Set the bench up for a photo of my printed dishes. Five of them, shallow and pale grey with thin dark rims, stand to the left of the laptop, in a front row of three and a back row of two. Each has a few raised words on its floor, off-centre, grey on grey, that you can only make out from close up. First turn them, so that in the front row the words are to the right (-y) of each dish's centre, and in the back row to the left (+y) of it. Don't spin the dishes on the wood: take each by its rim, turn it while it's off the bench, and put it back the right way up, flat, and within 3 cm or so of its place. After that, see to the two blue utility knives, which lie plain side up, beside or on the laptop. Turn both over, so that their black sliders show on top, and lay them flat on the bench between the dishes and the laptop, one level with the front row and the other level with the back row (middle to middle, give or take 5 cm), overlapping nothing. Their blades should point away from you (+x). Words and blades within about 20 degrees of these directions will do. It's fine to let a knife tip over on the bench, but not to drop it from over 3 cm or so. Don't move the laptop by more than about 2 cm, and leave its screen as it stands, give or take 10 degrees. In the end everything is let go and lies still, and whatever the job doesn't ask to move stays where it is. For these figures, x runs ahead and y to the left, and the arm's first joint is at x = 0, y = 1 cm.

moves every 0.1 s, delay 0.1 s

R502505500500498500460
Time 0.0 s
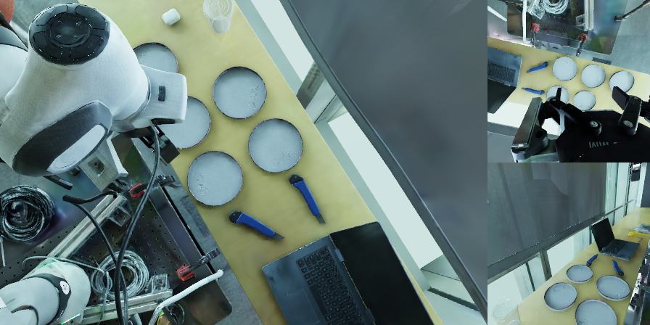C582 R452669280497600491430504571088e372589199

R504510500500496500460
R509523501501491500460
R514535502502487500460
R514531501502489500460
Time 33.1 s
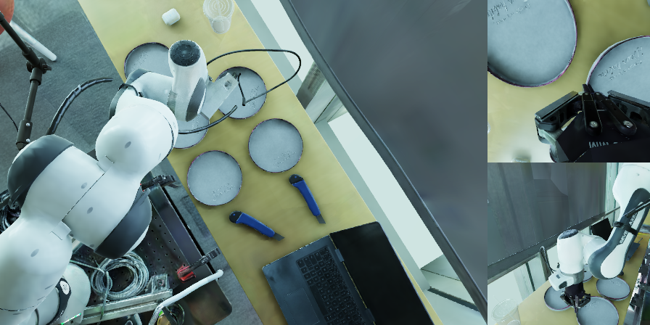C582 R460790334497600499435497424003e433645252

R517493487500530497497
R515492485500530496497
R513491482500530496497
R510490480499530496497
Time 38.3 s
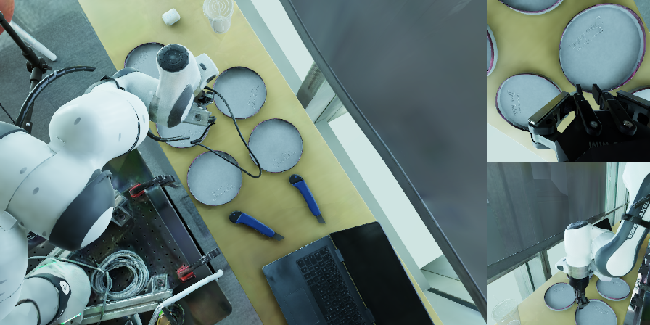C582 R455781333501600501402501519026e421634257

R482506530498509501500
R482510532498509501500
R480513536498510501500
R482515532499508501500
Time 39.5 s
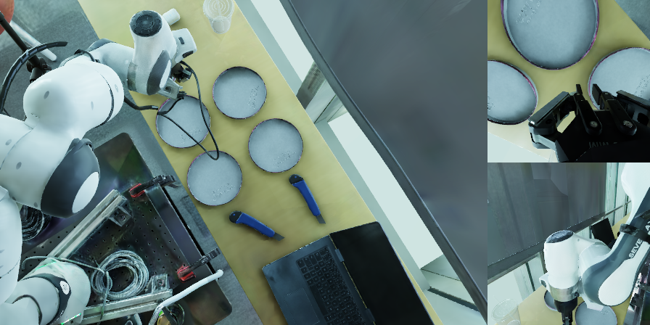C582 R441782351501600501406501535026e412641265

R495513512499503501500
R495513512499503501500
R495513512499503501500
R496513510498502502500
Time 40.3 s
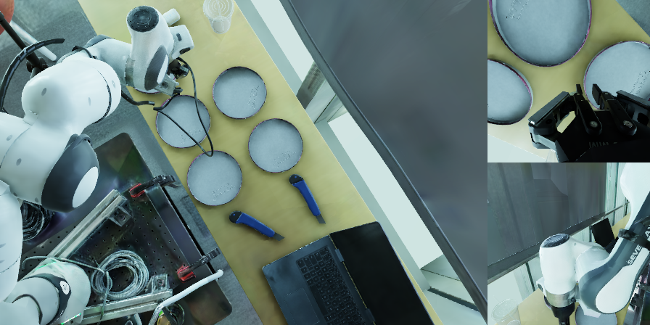C582 R440783354501600501407501537026e411643267

R498511505
R499509506
R500506506
R501503504
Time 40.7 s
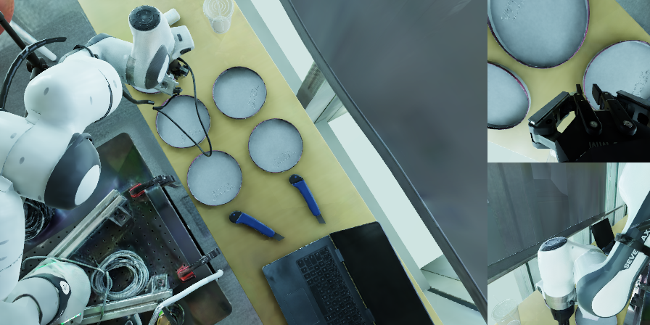C582 R439786354499600499408500538026e411645268

R501500502
R501498500
R501498499
R500498498
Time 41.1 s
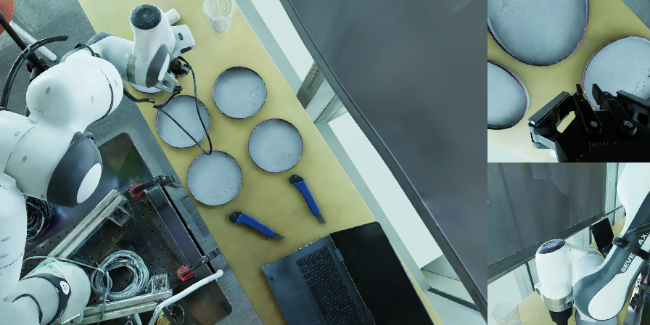C582 R440786355500600500408500539026e411647268

R500498498
R499498498
R499498498
R499498498
R499498498
R499498498
R499498498
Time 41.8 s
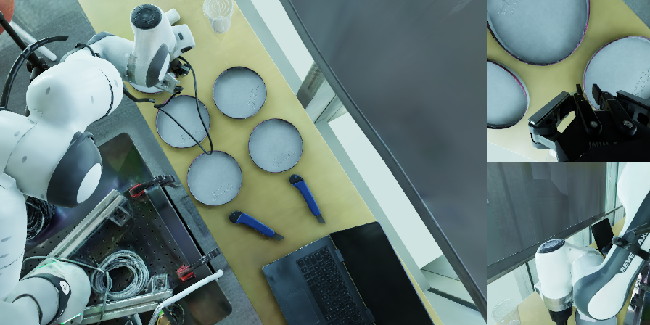C582 R440786355500600500408500538026e411647268

R499499498
R499499498
R499499498
R500498498
R500498498
R500498499
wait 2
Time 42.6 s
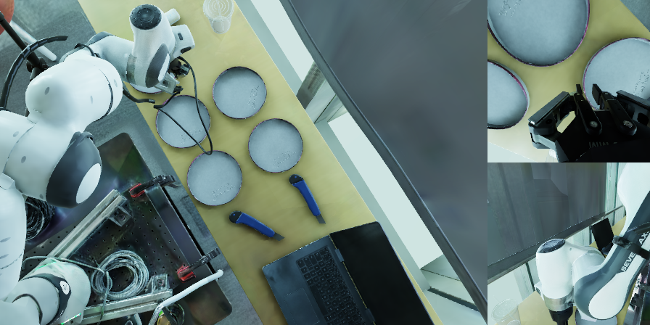C582 R439786355500600499408500538026e411646268

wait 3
R501503500
R500505501
R500511501
R500516502
R500522503
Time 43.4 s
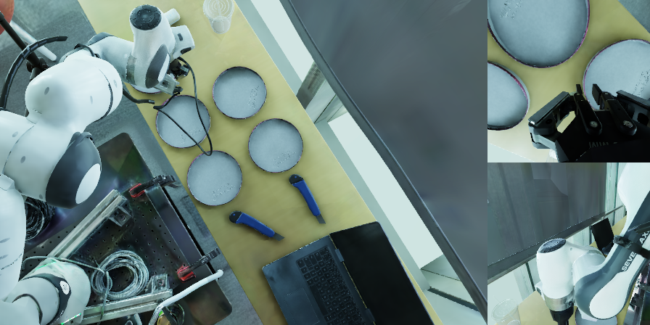C582 R439786354499600499408500538026e411646268

R501526504
R502525506
R503522509
R504517512503500499500
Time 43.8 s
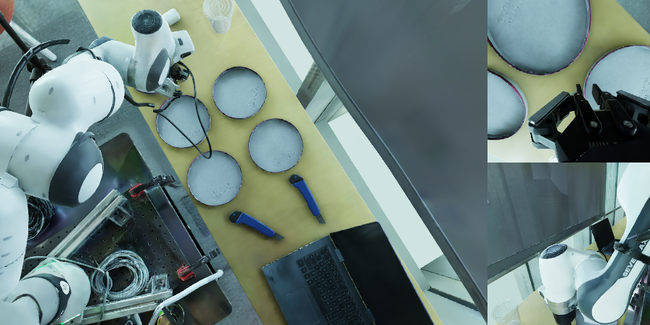C582 R438790352498600497408500538026e411648269

R504513513503500498500
R505511513503500498500
R505510513503500498500
R504510512503500498500
R504510512503500499500
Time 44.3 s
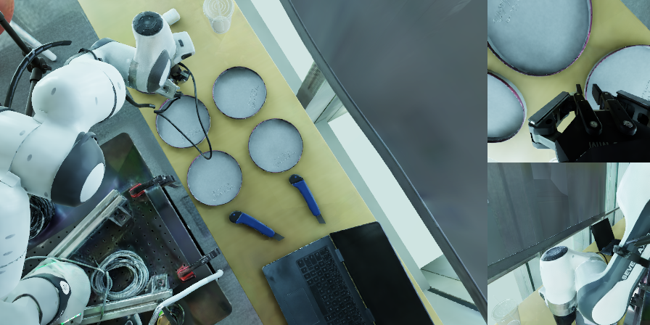C582 R439791353499600498408500538026e411650269

R503510510502500499474
R502508507501500499474
R501505505501500499477
R500501503500500499486
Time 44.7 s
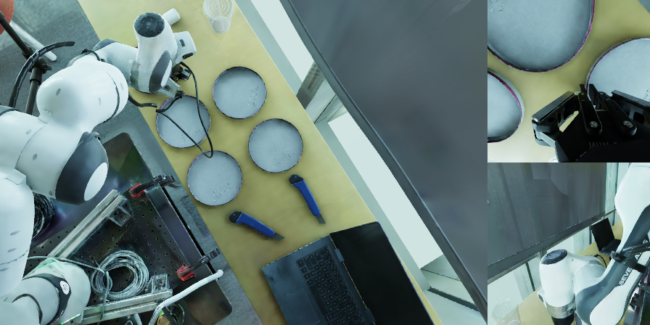C582 R439794355499600500408499538005e411652270

R500498501500500499495
R500498499
R500498498
R500498498
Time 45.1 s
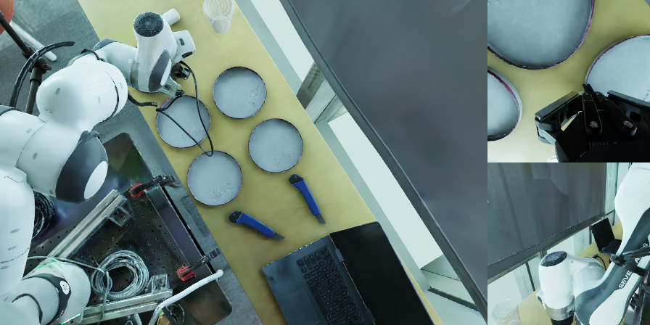C582 R439794356500600500407500538003e411653270

R500498498
R500498498
R500498498
R500498498
R500492498
R500486498
R500480498
R499476497
R498480495
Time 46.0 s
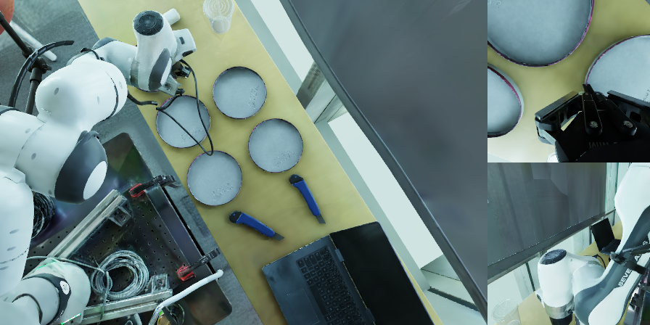C582 R440792357501600501408500538003e411652270

R497485492
R496490491
R496494490
R496495491
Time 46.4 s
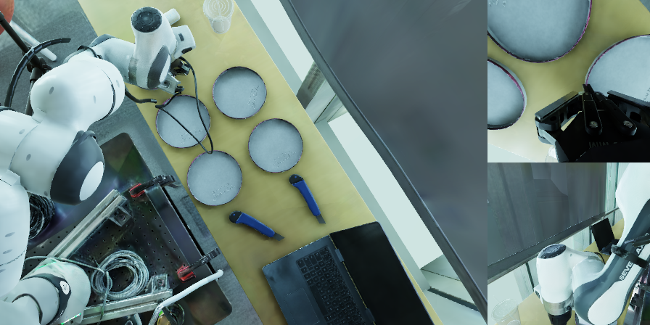C582 R440789357501600502408500538003e410649269

R497495492
R497494493
R498494495
R499496497
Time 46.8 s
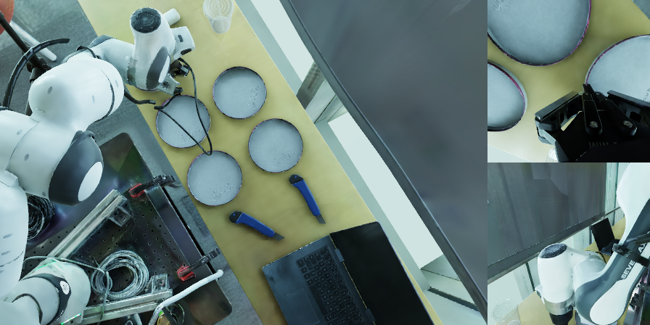C582 R440789356501600500408500538003e410648269

R499498498
hold
hold
R500502501
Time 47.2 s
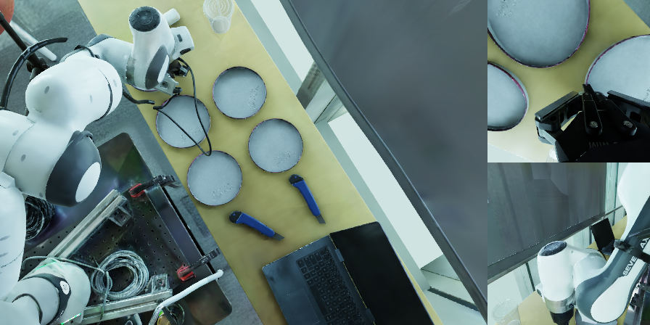C582 R439787355500600499408501538003e410647269

R501502502
R501501502
R501501502
R500501502
R500501502
R500501502
R500501502
R500501502
R500501502
R500502502
R500502502
R501502502
R501502503500498500497
R502502504500496500497
R502502508500490501497
R503502511500485501497
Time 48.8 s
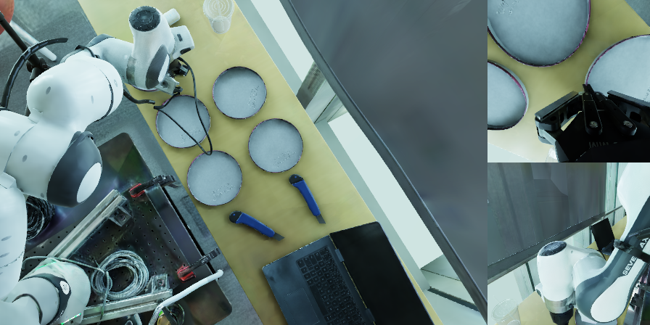C582 R439787355500600500407501537003e411647269

R504502515500479501497
R505503518500475501497
R504503520500472501497
R503504522500471501497
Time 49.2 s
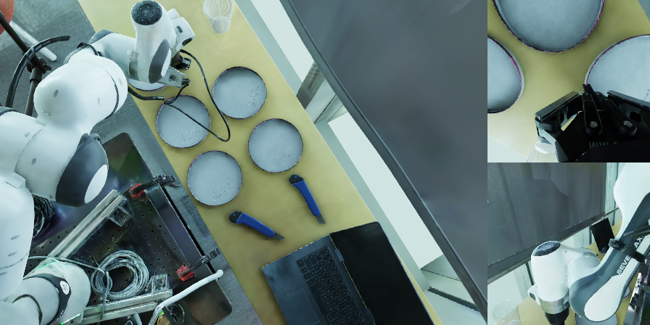C582 R440787360500600500401500515003e412651269

R501504522500471500497
R499505523500471500497
R497505523500471500497
R496505523500471501497
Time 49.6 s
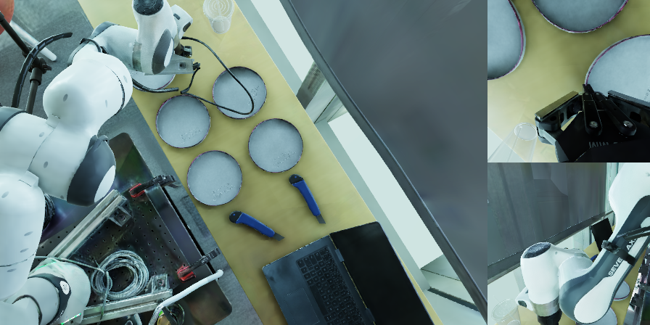C582 R440787365501600499401501487003e413656270

R495505523500471501497
R494505523500471501497
R492505522500471501497
R490505522500470501497
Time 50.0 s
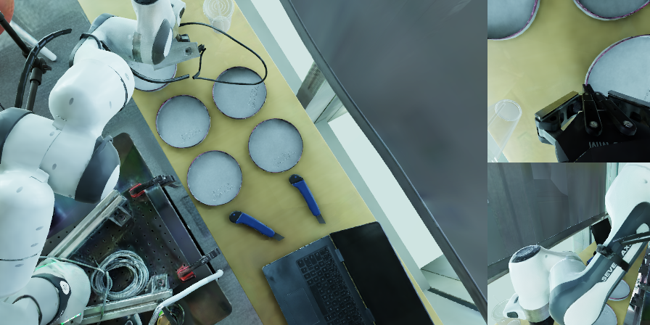C582 R439787370500600499407500463003e413661271

R488505521500470501497
R487505521501470501497
R485505520501470500497
R484505519500470500497
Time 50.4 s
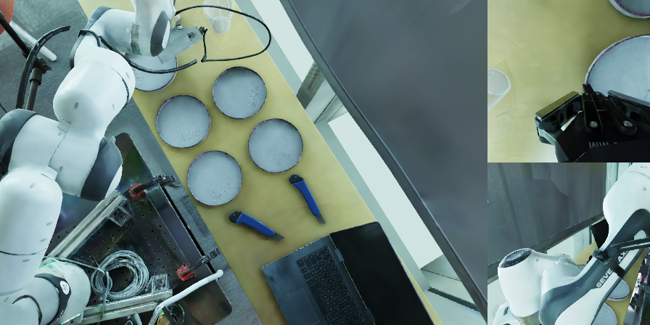C582 R436787376500600500423499436003e412668272

R481504518500470500497
R480504518500470500497
R478504517501470500497
R478504516501470500497
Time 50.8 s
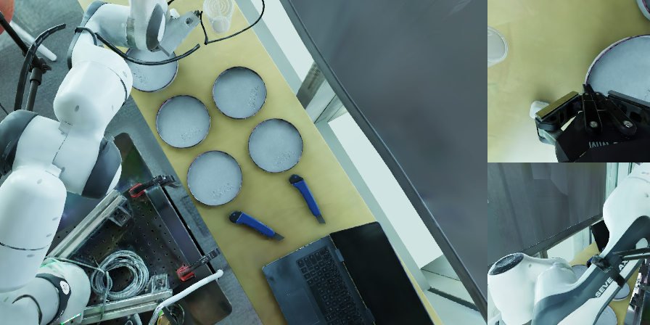C582 R432787380500600499444499417003e410672273

R477504514500469500497
R476503512500469500497
R475503511500469500497
R474503509500469500497
